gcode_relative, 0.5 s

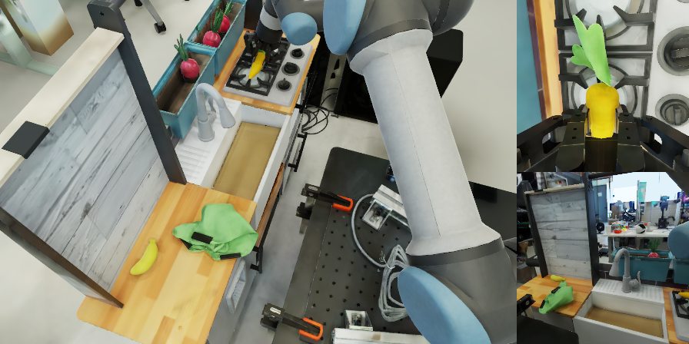R 653 -553 448, 26 2 -97, -96 -6 -26, 24. Camera 314 304 1227, 20 -51 -83, -93 -37 0

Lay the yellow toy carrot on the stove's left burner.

G91 G1 X3.4 Y1.5 Z-13.8 A0.1 B0.1 C-0.1 S55.0
